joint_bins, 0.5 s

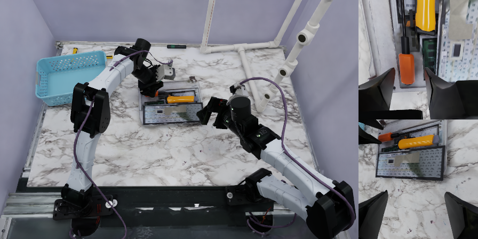R joints 26 49 31 -10 4 33, 265 -162 160, 82 33 -47, 10 -89 -45, 88. L joints -25 134 120 -57 29 60, 444 41 75, 4 -54 -84, -100 -1 -4, 46. Camera -190 24 964, 48 -8 -87, -9 -100 4

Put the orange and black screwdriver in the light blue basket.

128 128 128 128 128 128 255 128 137 131 127 129 128 134
